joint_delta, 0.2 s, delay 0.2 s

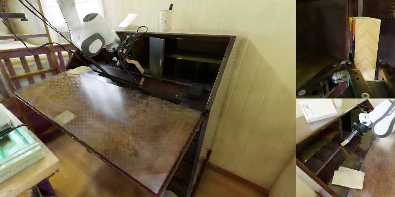R joints -31 30 22 -132 2 204 -107, 665 -101 63, 68 0 -73, -73 1 -68, 28. Camera -6 -693 294, 73 50 -47, 56 -83 0

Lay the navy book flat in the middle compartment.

R506493496503506487499472
